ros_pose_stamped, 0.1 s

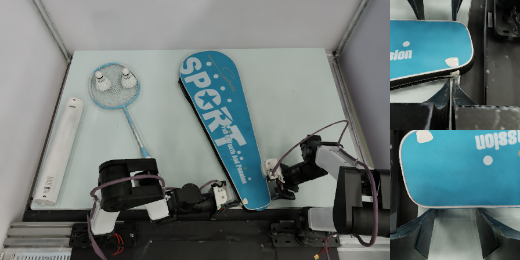R 143 -221 19, -7 72 -69, 99 10 0, 56. L 94 -101 24, 17 -96 -23, -99 -17 0, 0. Camera -183 3 947, 51 2 -86, 0 -100 -2
right_pose: {position: {x: 0.1427, y: -0.2208, z: 0.0187}, orientation: {x: -0.618, y: -0.682, z: -0.261, w: 0.291}}
right_gripper: {position: 0.0563}
left_pose: {position: {x: 0.0943, y: -0.1013, z: 0.0245}, orientation: {x: 0.600, y: -0.505, z: 0.474, w: 0.400}}
left_gripper: {position: 0.0000}

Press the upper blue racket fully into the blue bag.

right_pose: {position: {x: 0.1427, y: -0.2206, z: 0.0186}, orientation: {x: -0.617, y: -0.683, z: -0.261, w: 0.291}}
right_gripper: {position: 0.0566}
left_pose: {position: {x: 0.0936, y: -0.0981, z: 0.0249}, orientation: {x: 0.600, y: -0.507, z: 0.473, w: 0.400}}
